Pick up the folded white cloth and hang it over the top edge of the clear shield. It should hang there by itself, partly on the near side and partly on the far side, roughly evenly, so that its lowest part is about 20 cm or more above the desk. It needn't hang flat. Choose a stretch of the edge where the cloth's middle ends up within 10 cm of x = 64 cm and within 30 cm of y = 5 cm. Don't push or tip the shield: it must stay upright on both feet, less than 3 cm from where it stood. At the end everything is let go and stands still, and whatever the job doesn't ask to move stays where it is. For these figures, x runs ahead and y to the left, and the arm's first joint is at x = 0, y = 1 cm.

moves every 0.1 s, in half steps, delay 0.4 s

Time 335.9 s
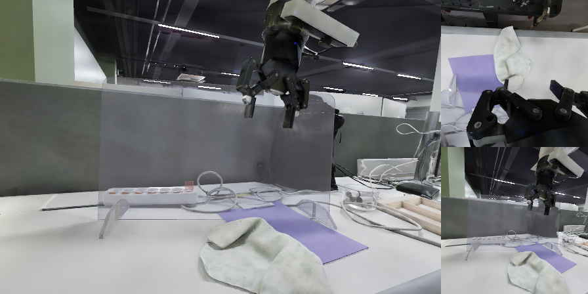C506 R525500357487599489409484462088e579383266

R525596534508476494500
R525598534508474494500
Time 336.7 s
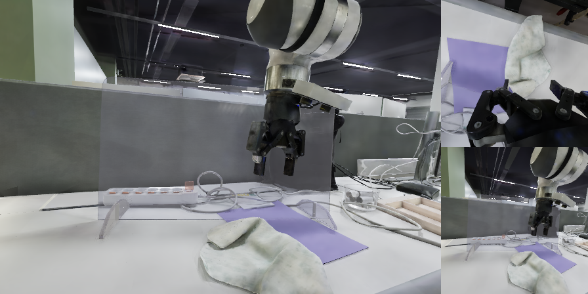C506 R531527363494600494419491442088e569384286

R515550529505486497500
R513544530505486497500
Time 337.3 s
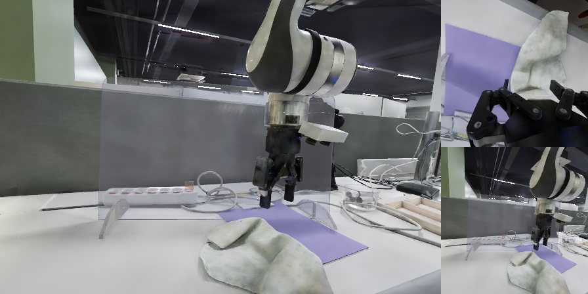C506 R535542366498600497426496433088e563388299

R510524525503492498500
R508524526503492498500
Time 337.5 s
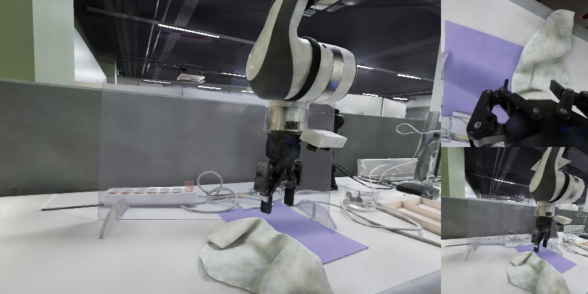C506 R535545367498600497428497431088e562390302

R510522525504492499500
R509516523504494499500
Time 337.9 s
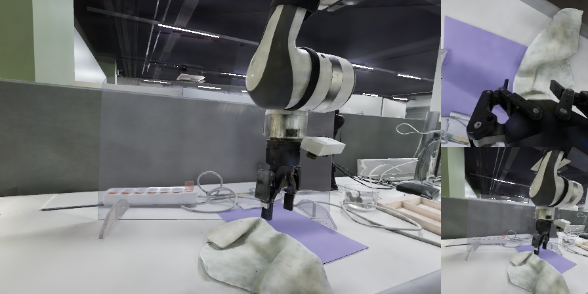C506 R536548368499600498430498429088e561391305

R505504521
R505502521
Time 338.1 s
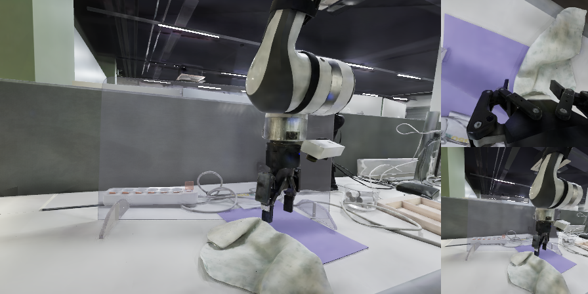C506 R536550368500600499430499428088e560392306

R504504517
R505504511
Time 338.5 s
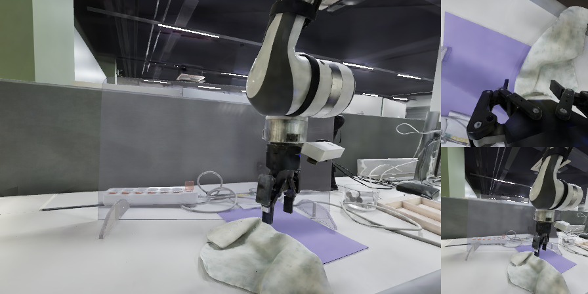C506 R536550369500600499431499428088e560392307

hold
hold
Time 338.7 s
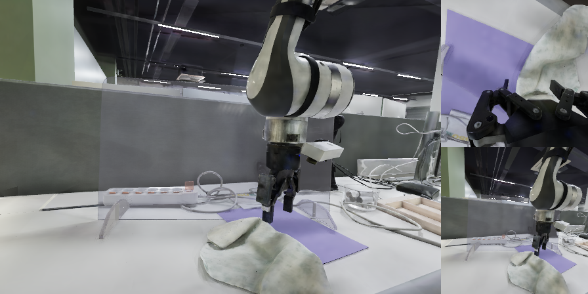C506 R537550370500600500431500427088e560393308

hold
hold
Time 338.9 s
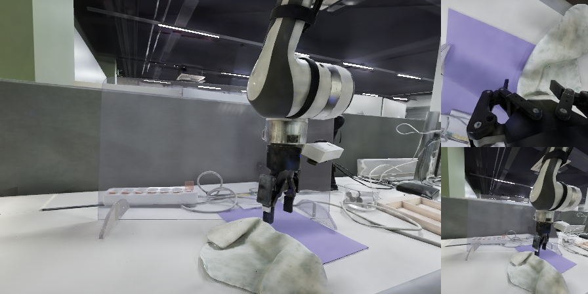C506 R537551371500600500432500427088e560393308

hold
hold
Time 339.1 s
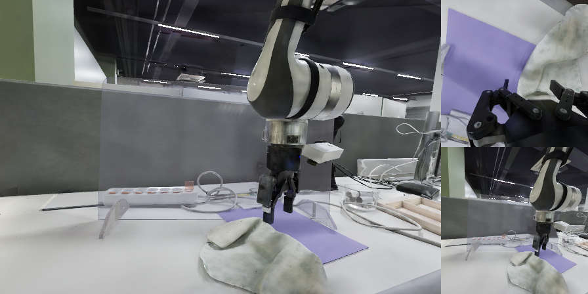C506 R537551371500600500432500427088e560393308

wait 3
R497512499500500500488
R497528502500502500488
R498544501500502500477
R497556499499502498487
R496554501497502499475
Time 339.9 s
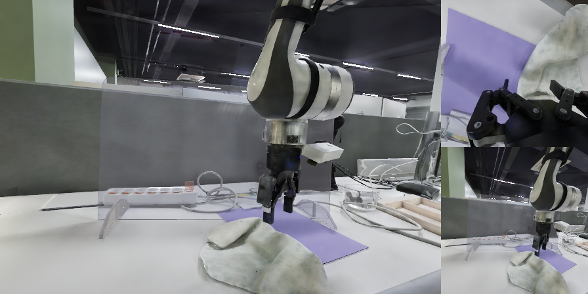C506 R537551371500600500432500427087e560393308

R494546502498502501485
R491530504498502501460
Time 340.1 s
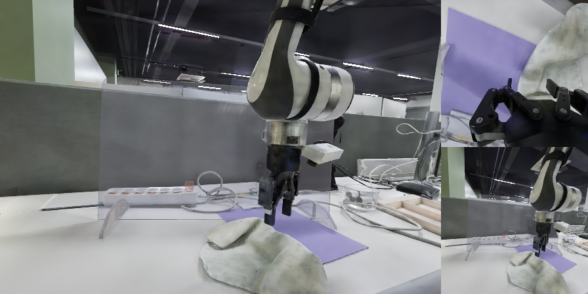C506 R537552371500600501432500427075e559394309

R492518503499502503460
R493510505499502503460
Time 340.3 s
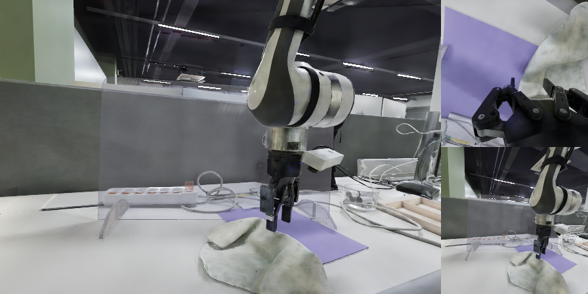C506 R538555371500600501432501427064e558395312

R495506503499502503463
R494506502498502501473
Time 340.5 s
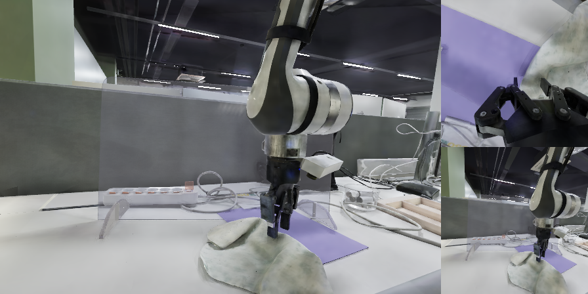C506 R538558371501600500432501427050e557397314

R494506502498502501483
R496506501498502501492
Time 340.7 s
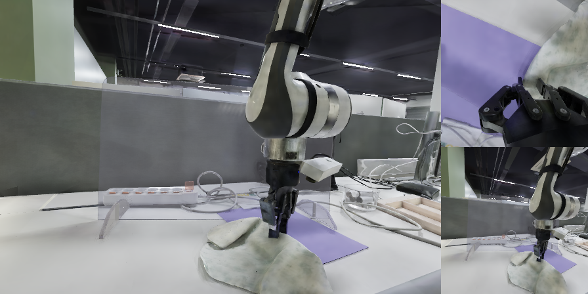C506 R538559371501600500432501427031e557398315

R497504499
hold
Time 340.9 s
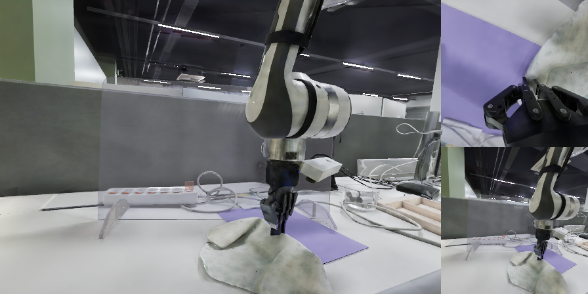C506 R538559371501600500432501427012e557398315

hold
hold
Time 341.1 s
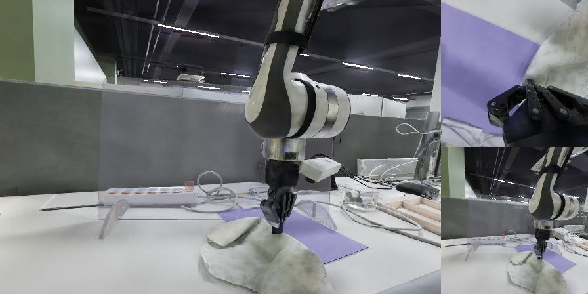C506 R537559371501600500432501427001e557398316

hold
hold
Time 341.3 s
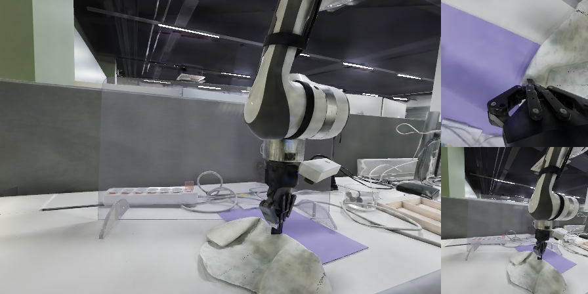C506 R537560371500600500431500427001e556398316

hold
R500482500
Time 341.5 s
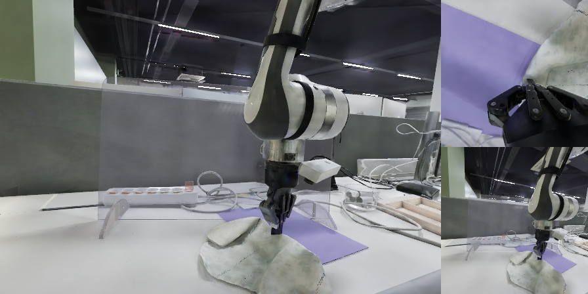C506 R537560371500600500431500427001e556399316

R500464500
R499430498
R502398496
R503362493
R508340490
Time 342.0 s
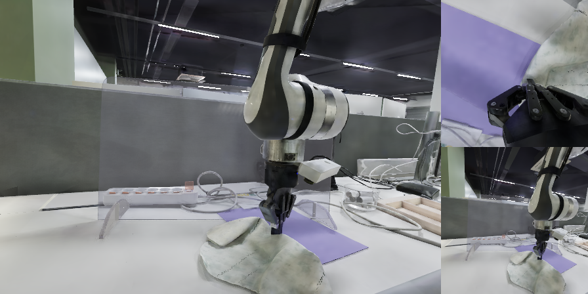C506 R537560371500600500431500427001e557398316

R508328487
R510328486
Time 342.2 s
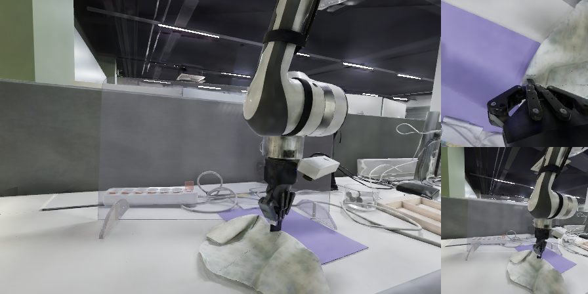C506 R536557372500600500431500427001e557397314

R509332489502512496498
R510336493502522496498
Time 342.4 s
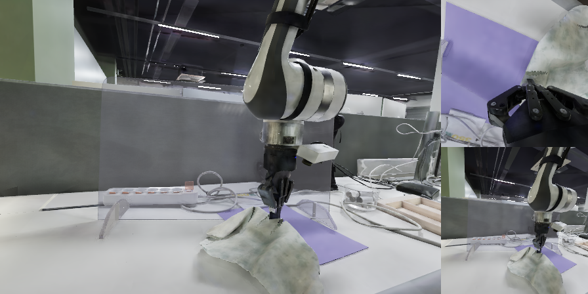C506 R536549374499600499431499427001e560393308

R508340504501528497498
R509344513499532496498
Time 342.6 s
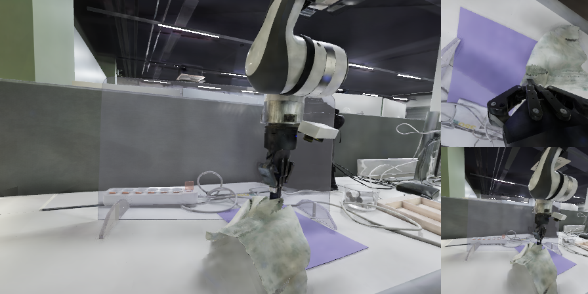C506 R535537375499600499432498427001e564389300

R509346520499532496498
R511348526500534493498
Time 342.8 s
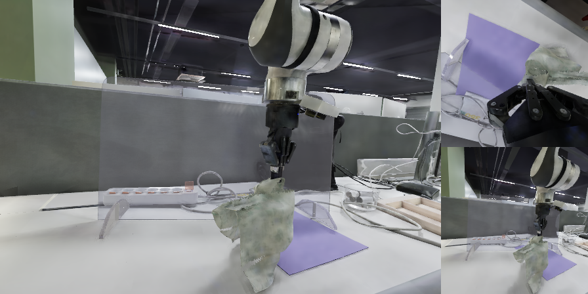C506 R535526375498600500431498428001e568385291

R513350530500534493498
R514352531500536493498
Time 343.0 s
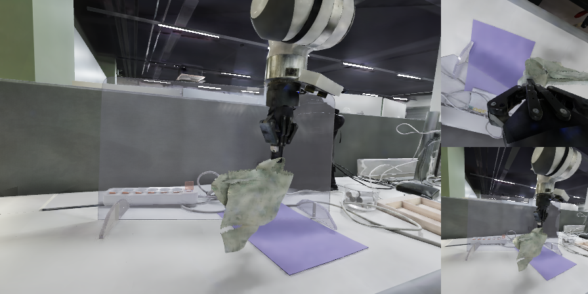C506 R535514376497600500427498432001e572384284

R514352534500536493498
R514352534499536491498
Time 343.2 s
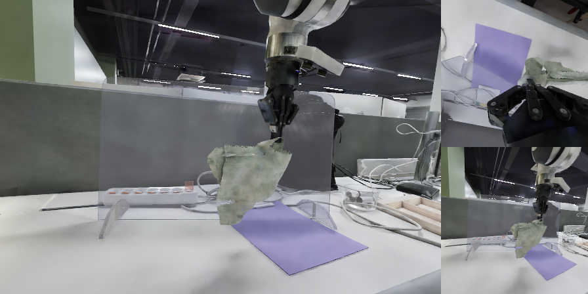C506 R534503378497600500422498437001e574383279

R514352534499536491498
R512354535497536492498
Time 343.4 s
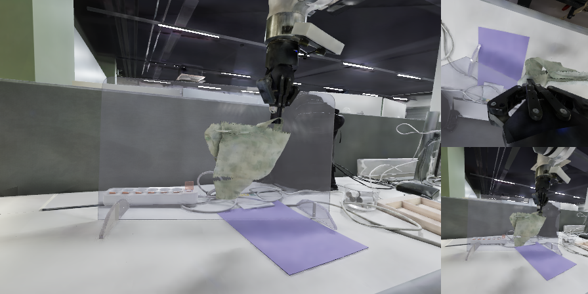C506 R534492381497600500418497443001e575383276

R512354538497536492498
R511354541497536492498
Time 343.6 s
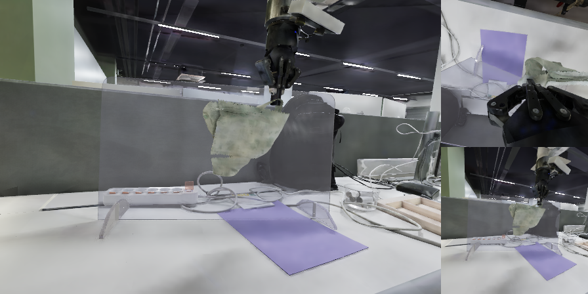C506 R534481384497600500414497450001e576382274

R509356545497538492498
R507358546497538492498
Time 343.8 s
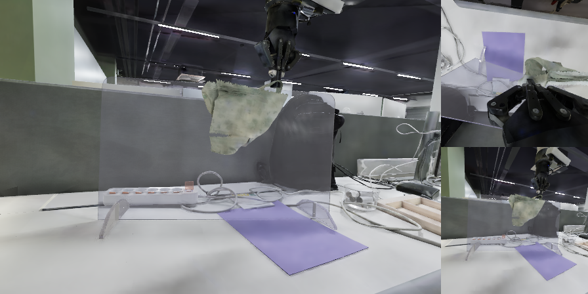C506 R533470386496600500410497456001e576382274

R507360549497538492498
R505360550496538491498
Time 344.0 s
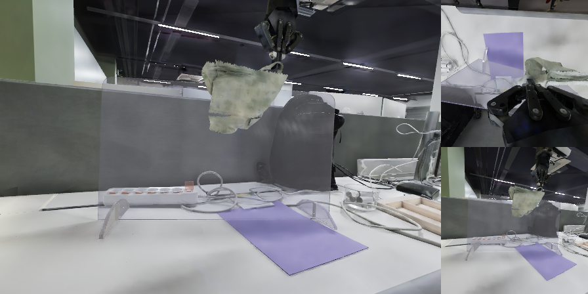C506 R534459388496600501407497462001e576382274

R505400540496530491498
R507442532497522492498
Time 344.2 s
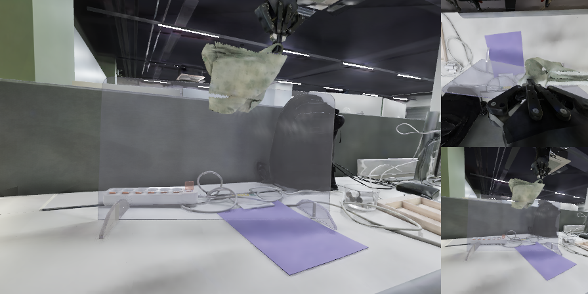C506 R534448391496600501405497469001e575383276

R507478522497514492498
R511496512497512492498
